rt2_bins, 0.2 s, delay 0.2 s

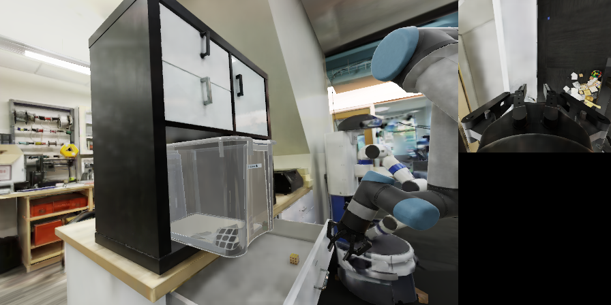R 468 -232 -66, 45 -2 -89, -89 4 -45, 40. Camera 398 527 281, 55 -83 4, -83 -55 -6

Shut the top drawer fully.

0 132 128 122 128 128 128 136
